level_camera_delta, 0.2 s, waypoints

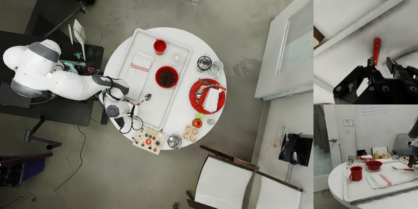R -168 1301 138, 19 97 17, -61 -2 80, 30. Camera 1351, 0 99 11, 100 0 0

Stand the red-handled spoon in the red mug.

R503517496498500498499
